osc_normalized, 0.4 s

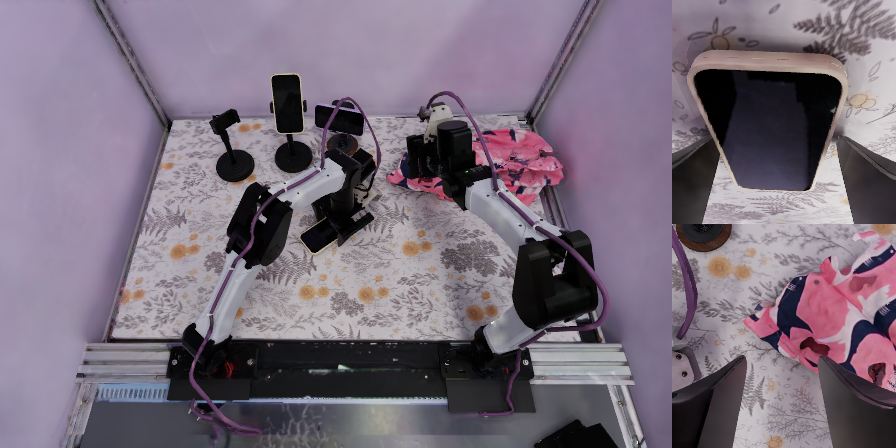R 440 -183 182, 83 23 -51, 27 -96 1, 56. L 341 38 13, 1 1 -100, -79 -61 -1, 86. Camera -185 -8 955, 50 3 -87, 1 -100 -3

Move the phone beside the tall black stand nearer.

[0.000, 0.000, 0.000, 0.000, 0.000, 0.000, -0.30, -0.002, -0.005, 0.176, 0.000, 0.000, 0.000, -1.00]
